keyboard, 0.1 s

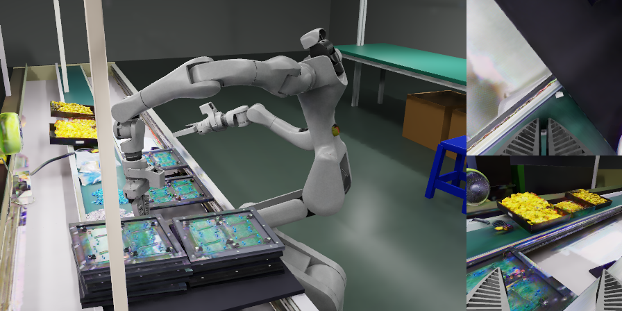R -246 698 2252, -86 33 38, 40 -2 92, 118. L -299 791 1482, 7 100 -3, -33 -1 -95, 7. Base. Camera 806, 0 34 94, 100 0 0

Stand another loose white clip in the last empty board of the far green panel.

L> a1 x7
